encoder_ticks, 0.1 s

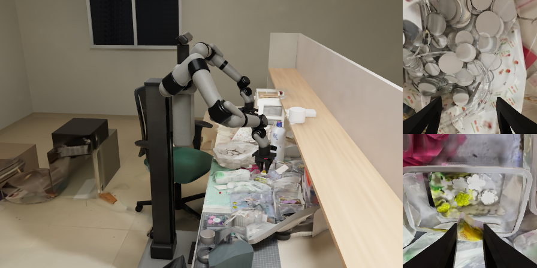R joints -40 36 -65 -99 21 70 -22, 442 -132 76, 5 -1 -100, 89 -46 5, 25. L joints -53 80 -75 -93 -31 -26 -45, 370 395 149, 1 1 -100, -77 64 0, 57. Torso joints 685. Base. Camera 302 -1765 856, -10 93 -34, 99 10 0
1596,2456,1306,922,2282,2848,1801,25,1448,2954,1197,987,1691,1749,1539,57,685,0,0,2048

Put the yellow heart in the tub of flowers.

1592,2427,1304,950,2268,2842,1792,0,1448,2954,1197,987,1691,1749,1539,58,685,0,0,2048
